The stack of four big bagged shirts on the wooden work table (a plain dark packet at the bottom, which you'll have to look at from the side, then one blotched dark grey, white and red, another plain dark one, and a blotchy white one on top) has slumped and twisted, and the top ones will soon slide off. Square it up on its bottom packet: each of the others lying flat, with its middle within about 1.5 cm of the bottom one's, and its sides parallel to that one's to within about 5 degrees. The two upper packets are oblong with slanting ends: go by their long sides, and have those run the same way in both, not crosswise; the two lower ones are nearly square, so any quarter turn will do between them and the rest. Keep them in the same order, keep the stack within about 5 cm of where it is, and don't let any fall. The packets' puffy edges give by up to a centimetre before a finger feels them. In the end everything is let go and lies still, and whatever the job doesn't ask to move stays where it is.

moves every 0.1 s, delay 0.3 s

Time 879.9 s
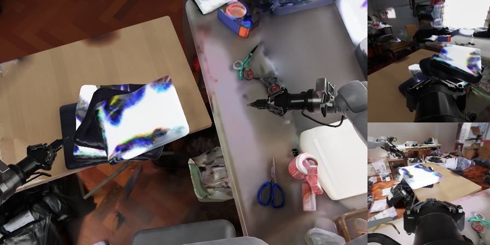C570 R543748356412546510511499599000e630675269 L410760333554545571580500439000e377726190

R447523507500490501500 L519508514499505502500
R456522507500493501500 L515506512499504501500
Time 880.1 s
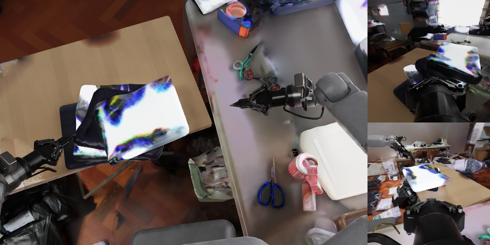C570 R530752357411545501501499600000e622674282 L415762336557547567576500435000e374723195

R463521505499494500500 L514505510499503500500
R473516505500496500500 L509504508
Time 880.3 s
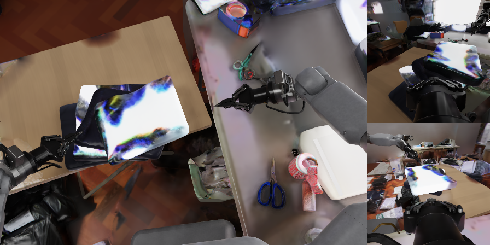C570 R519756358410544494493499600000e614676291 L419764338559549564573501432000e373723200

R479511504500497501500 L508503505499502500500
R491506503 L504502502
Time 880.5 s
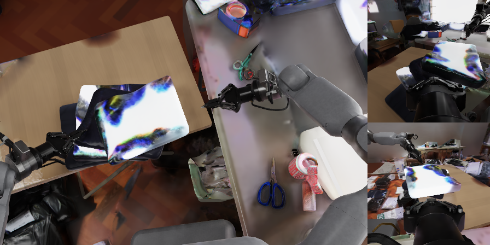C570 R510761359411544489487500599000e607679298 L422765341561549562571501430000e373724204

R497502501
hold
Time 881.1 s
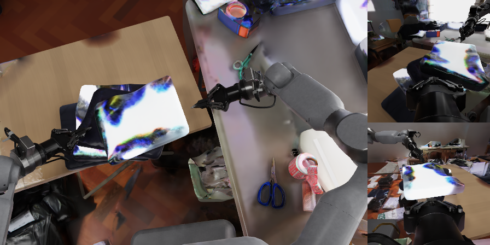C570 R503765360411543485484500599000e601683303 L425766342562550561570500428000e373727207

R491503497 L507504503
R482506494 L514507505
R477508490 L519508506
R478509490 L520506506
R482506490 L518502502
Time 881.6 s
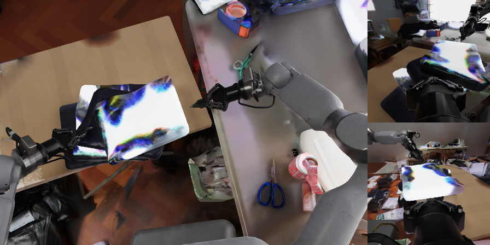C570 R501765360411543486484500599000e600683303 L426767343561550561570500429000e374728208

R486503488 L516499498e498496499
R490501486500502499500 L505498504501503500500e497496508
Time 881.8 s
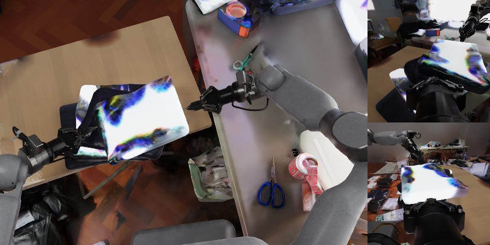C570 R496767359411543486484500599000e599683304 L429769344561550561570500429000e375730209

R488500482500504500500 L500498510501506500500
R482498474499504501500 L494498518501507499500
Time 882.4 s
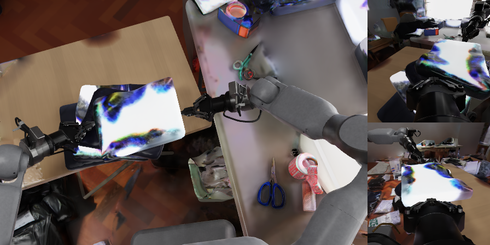C570 R491768355410544496495498600000e603680302 L428770350564551557566502425000e375732218

R472498465498505500500 L499500524500510498500
R474498470499503501500 L502500519500508498500
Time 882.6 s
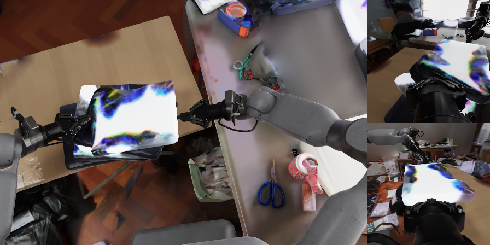C570 R487768350410544502501498600000e605678300 L424770355567551553561502421000e377733226

R477498474499503501500 L505501515500507498500
R489501483 L501501510500505498500
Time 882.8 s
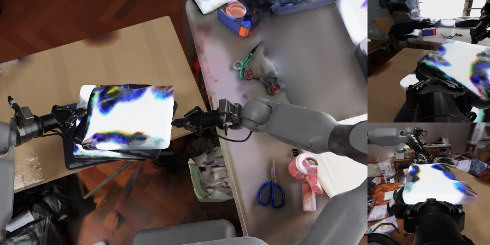C570 R482768346410544507507499600000e606677299 L422770361570551549556502418000e378734235

R498502486 L496499506499503499500
R511508494500501499500 L489505502500503499500e500491512
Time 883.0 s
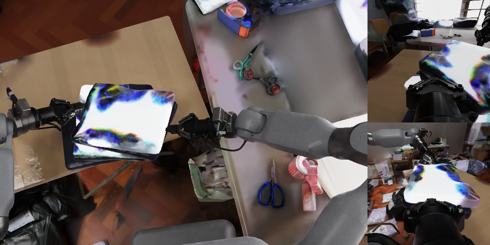C570 R478767341411544510510499599000e606677299 L420769365572551546553502415000e380734242

R518511499500505498500 L483509501501503498500e500491511
R518511501499506498500 L481512499500502498500
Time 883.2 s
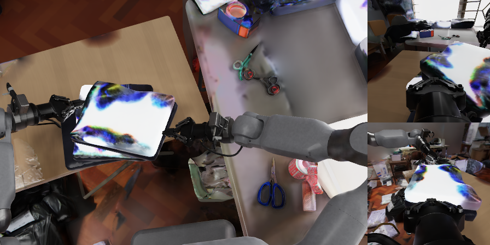C570 R476767339410543510511499599000e606677298 L420769367575550544550501414000e382733246

R509506498499503498500 L489506500
R506507502500503498500 L495506499501501499500
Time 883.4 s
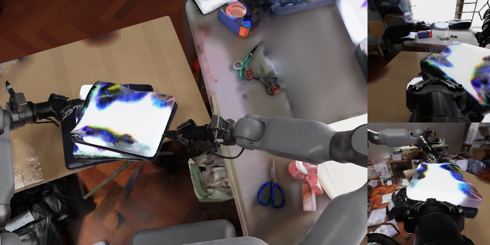C570 R479769338411544512513499599000e608677297 L418770367576549542548501412000e382732249

R504508504500504498500 L497506496502502498500
R505509504500505498500 L497507496501502498500e498494502
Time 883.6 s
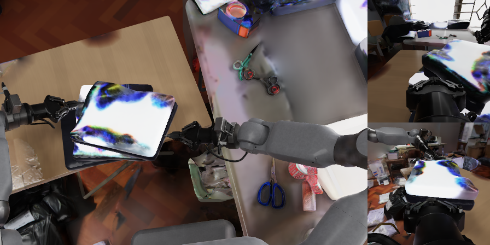C570 R482771338412545515516500599000e610678296 L415772366577548541547500412000e382731250

R504508502499504498500 L497507496e497492503
R503508501499503498500 L496508496500502500500
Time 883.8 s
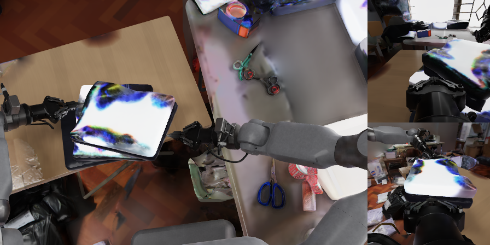C570 R483772339413546517519499598000e610678296 L414773366578547540545501411000e383731251

R503508503500504499500 L497507496
R503508502499504499500 L497506498501501498500
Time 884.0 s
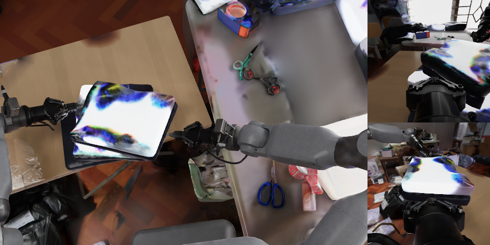C570 R483773340414547520522499598000e610678296 L414775365580545539544500410000e383730251

R502506500 L498504498
R501503500 L499502499e498494502
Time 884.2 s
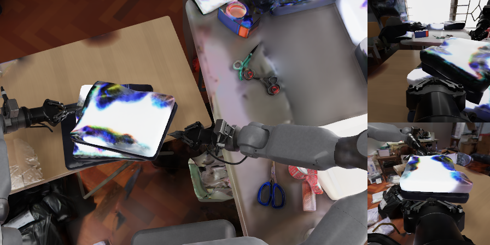C570 R484774341415548522524499597000e610678296 L413776364580545538543501410000e383730252

R501502499 Le497493501
L498501499
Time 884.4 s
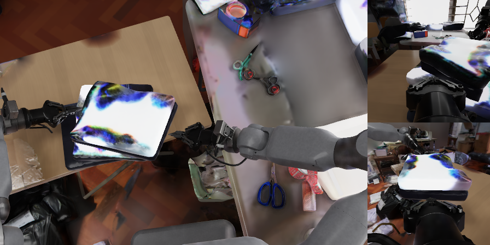C570 R484776341416549523527500596000e610679296 L413777364581544538542500409000e383730252

hold
hold
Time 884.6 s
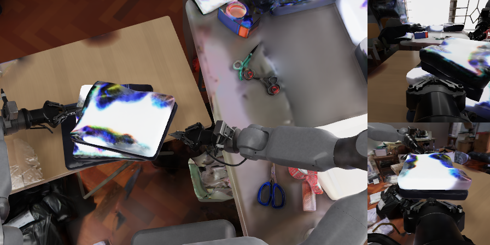C570 R484776341416549523527500596000e610679296 L413777364582543538542500409000e383729252

hold
hold
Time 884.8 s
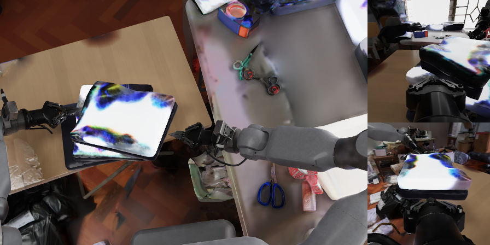C570 R485776341416549524527500596000e610679296 L413778363581544538542500409000e382729252

R490501502 L509500499
R480500504 L517500498
R481496504 L521502493
R489494505 L518503491
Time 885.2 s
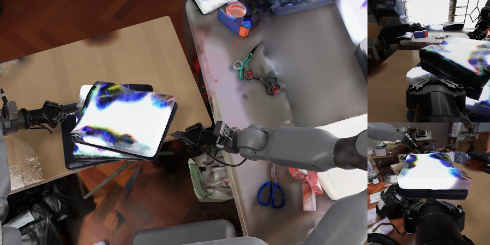C570 R484776341416549524527500596000e609679297 L413777364581544538542501409000e382729252

R489496510501499500500 L503502490499498500500
R484496515501497500500 L494501489499497499500e490492483
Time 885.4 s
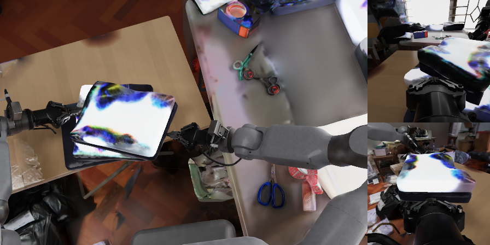C570 R480776341416549523527500596000e607679298 L417778363581544539543501410000e381729250

R477495521501496500500 L487501488500495499500e488491478
R475496523501496500500 L486502486499494500500
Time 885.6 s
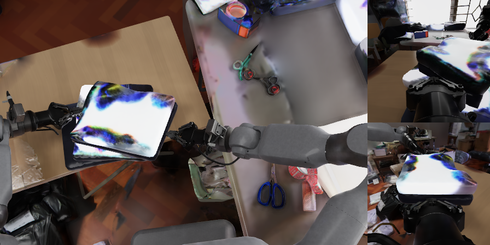C570 R479776342416550523527500596000e605679300 L417778363580544541545501411000e380729247

R476496521501496501500 L489502486499494500500
R478497518501496501500 L493502487499495499500
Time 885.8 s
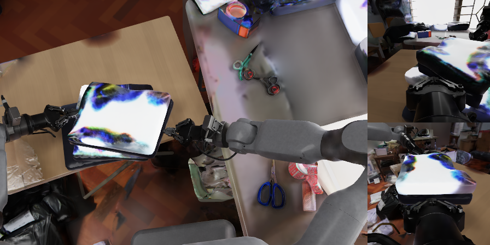C570 R476776345416550521524500597000e602680302 L413777362578544545549501413000e378728243

R491499513 L494501493
R503501509 L494500498
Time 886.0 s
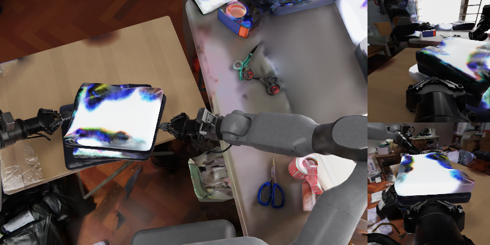C570 R472776349416551518521500598000e598680304 L407777360574544550555502417000e375726238

R511509508 L492509497501502498500
R514515510 L488516494
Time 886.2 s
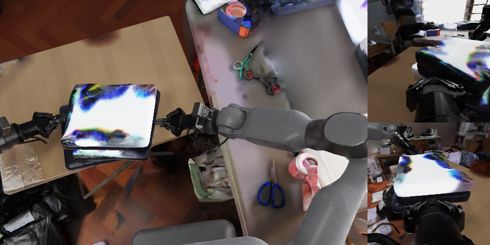C570 R469776352415550516519500598000e595681306 L404777358572544553559501419000e374725234

R512514508 L488517494500500498500
R505511508 L495513494
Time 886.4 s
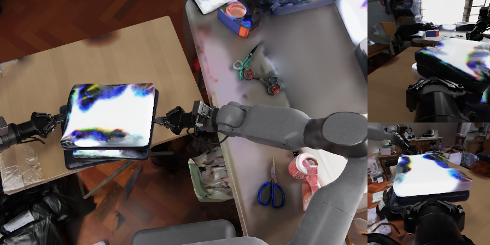C570 R469777353415550516518500598000e595682306 L403777358574543552557501418000e375726235

R500510508 L500512495501499498500
R498509506 L502511494
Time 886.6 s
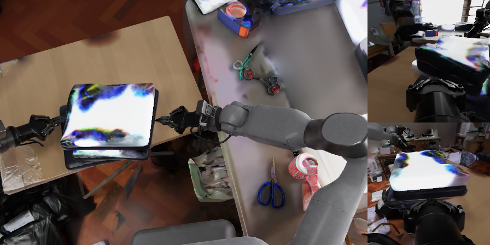C570 R472780355415550516518500598000e595684306 L401780356575542552557501418000e375727236

R497506505 L502509494
R497505505 L502506496501500499500
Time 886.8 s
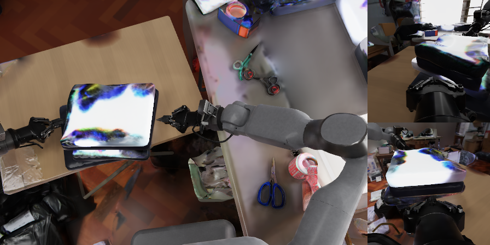C570 R473782356415550517519500598000e595685307 L400783356575541552557501418000e376728236

R497505504 L501505496
R498505504 L501507496500500498500
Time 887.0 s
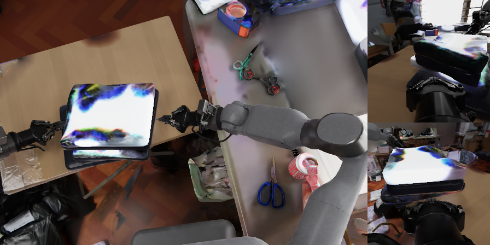C570 R473784357415550517519500598000e594687308 L401785354575540552557501418000e376729235

R498505504 L501507497
R498503503 L500505498e499497500
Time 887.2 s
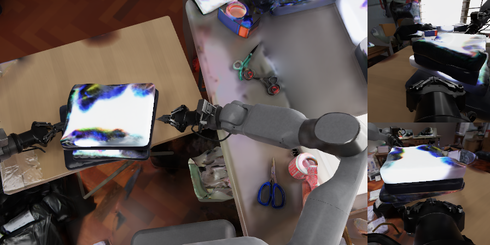C570 R473786358415550517519500598000e593688308 L401786354576539553557501418000e376729235

L500502499e498495500
R499498500 L499501499
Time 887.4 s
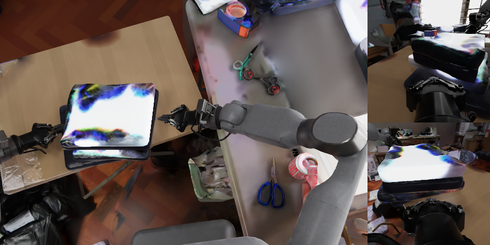C570 R472787359415550517519500598000e592689308 L401787353576538553557500418000e376730234

R499498500
R499498500
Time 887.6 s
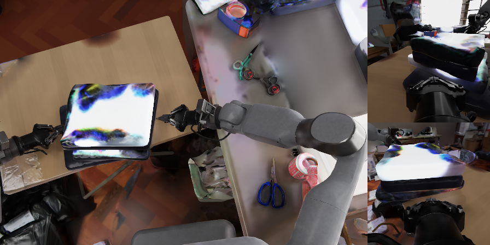C570 R472788360415550517519500598000e592689309 L402788353576537553557500418000e376730235

hold
hold
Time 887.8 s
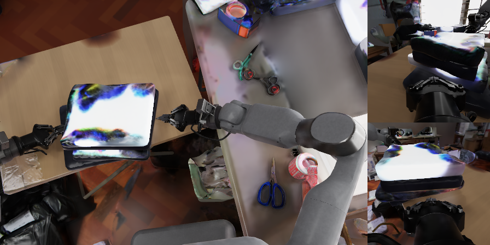C570 R472788360415550517519500598000e592689309 L402788352576538553557500418000e376729235

hold
R490499500 L510500500
R480499500 L520500500
R477497493 L525503496
R481497488 L523504493
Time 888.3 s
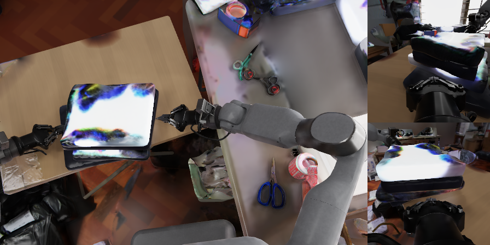C570 R472787360415550516519500598000e591689309 L402788353576538553557500418000e376729234

R481498491499497500500 L507503487500499500500
R475498492499493501500 L499502481500499499500
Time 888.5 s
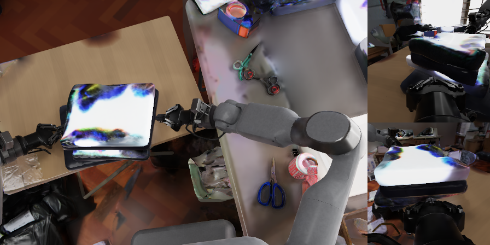C570 R467787359415550516518499598000e589689310 L406788353576538553557501418000e375729233

R471499492500491501500 L496503479499499499500
R473499492499491501500 L499503481
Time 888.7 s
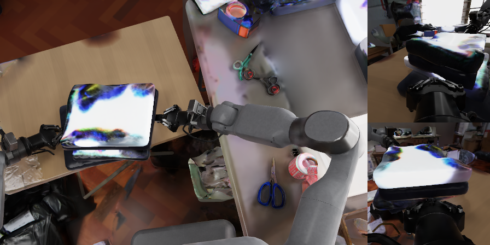C570 R466787359416550518520499598000e588689310 L407788352574538555559501419000e374728230

R476499492499493501500 L501503484500500499500
R479499491499494502500 L503503486
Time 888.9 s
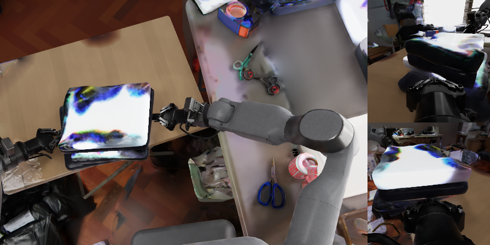C570 R462787360415551514516499599000e585690312 L404788349573538557561501421000e373726226

R480499490499494502500 L505503488499501499500
R481499490499495501500 L506503489
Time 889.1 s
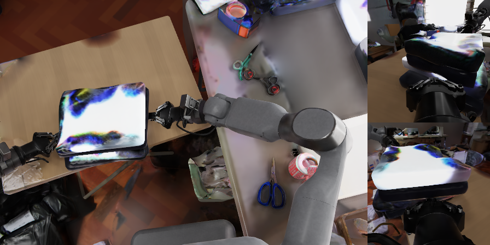C570 R459787360414551510511499599000e581691313 L402788346572538558563502422000e372724223

R482499489499495501500 L506502490499501499500
R482500489499495501500 L507502490
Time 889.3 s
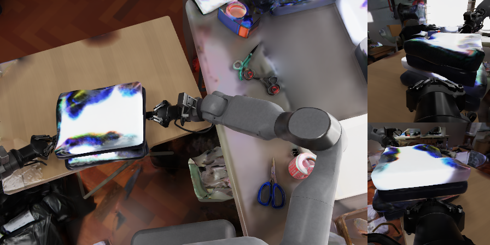C570 R457787361414550508509499600000e579692313 L400788345571537560564502423000e371723221

R482500489499495501500 L507502490500501499500
R483500488499496501500 L507502492
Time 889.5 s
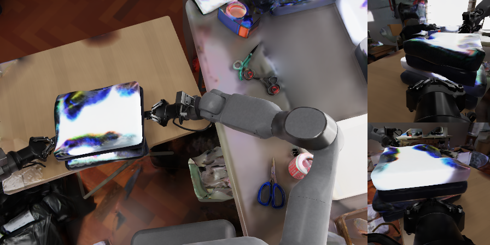C570 R456787361414550507507499600000e578693314 L399788343570538560564501424000e371722220

R486500488499497501500 L509502494
R488500487499497501500 L510502496
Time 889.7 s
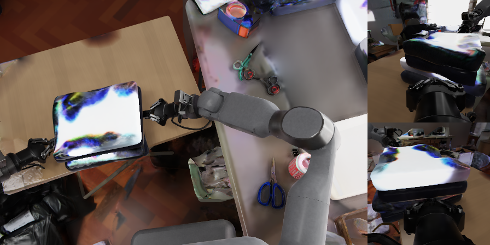C570 R454787361414550505505499600000e576693314 L398788342570538561565501424000e371721219

R488500487499497501500 L511502496
R489500487499497501500 L511502496
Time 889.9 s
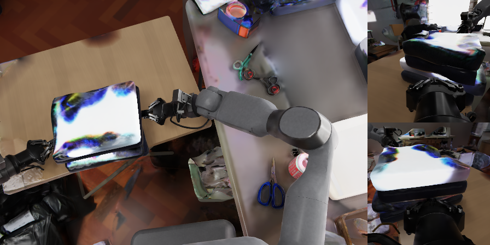C570 R453787362414550504504498600000e575694314 L398788341569538561566502425000e370720218

R489499487 L511502496
R489500487 L511502496
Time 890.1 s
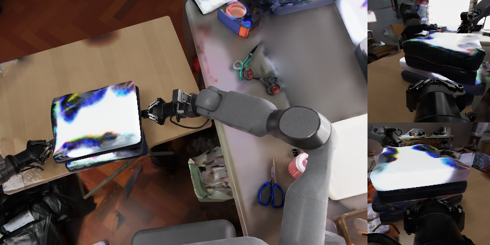C570 R453787362414550504504498600000e575694314 L398788341569538561566502425000e370720218

R489500487 L511502497
R489500487 L511502497
R496500494 L504501498
R503500501 L496500499
R515498504499499500540 L484498496499502499540
R527496507500500500540 L473496494500500500540
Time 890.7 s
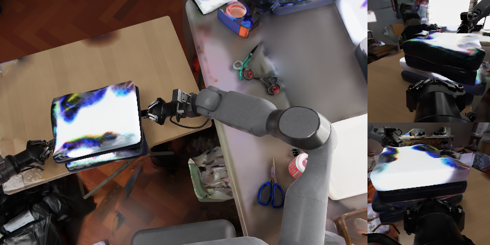C570 R453787362413550504503498600000e575694314 L398788341570538561565502424000e370721218

R533491509500501500540 L467491492500498501540
R531489507500501500540 L469489489500499501540
